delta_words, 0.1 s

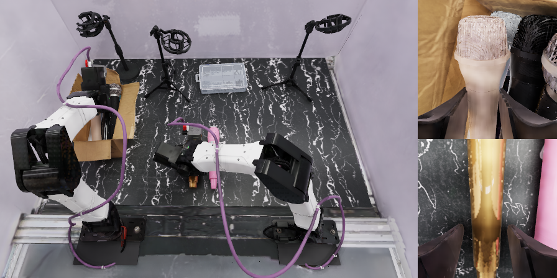R -69 802 339, 2 84 54, 100 -1 -2, 51. L -425 718 542, -47 66 58, 88 40 26, 34. Camera 834, -1 87 49, 100 2 0

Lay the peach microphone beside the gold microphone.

R right 2 up 31 near 1 tipaway 0 open 1 L right 3 up 8 tipaway 1 tipleft 1 close 34
